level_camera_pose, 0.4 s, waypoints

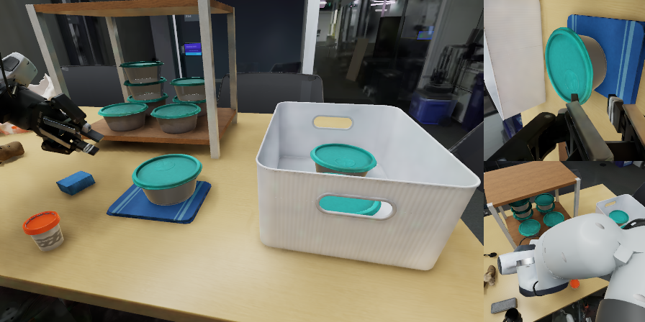R -313 206 495, 83 55 -1, -55 83 13, 35. Camera 338, -1 46 89, 100 2 0
R422551374583555499445583513035

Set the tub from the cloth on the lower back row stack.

R432565371597524506477597498034
